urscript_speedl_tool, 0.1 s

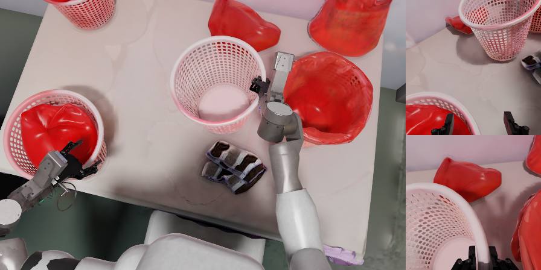R 182 1042 475, 1 67 74, 97 17 -17, 17. L -315 1001 238, 54 51 67, 69 17 -70, 69. Camera 1355, 0 96 28, 100 0 0

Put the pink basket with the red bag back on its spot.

speedl(in_tool([0.008, -0.062, -0.015, 0.13, -0.01, -0.12]), a=5) # right
rq_move(255) # right
speedl(in_tool([-0.005, 0.001, -0.003, 0.00, 0.00, 0.00]), a=5) # left
rq_move(0) # left
